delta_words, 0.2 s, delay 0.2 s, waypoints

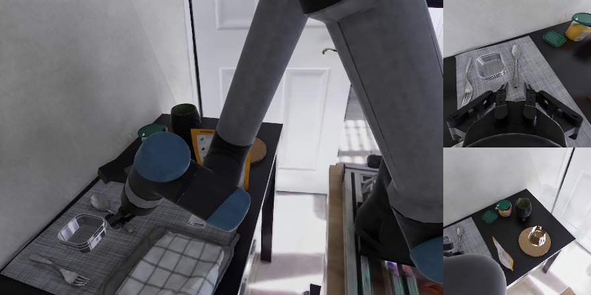R -229 472 479, -45 80 39, 65 0 76, 38. Camera 536, -3 54 84, 100 6 0

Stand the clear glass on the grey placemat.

R up 3 near 1 tipaway 0 open 1
